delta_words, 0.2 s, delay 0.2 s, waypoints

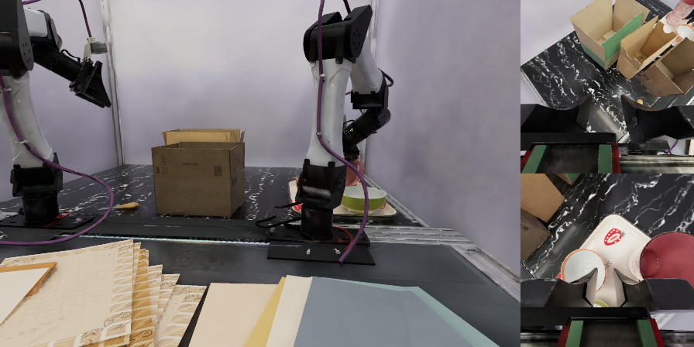R 206 154 850, -55 61 57, 78 15 60, 32. L -465 -34 884, 64 49 60, 68 -1 -73, 60. Camera 250, 0 20 98, 100 0 0

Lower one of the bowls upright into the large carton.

R left 2 down 29 near 5 tipnear 2 ccw 1 tipleft 2 open 1 L cw 1 open 1
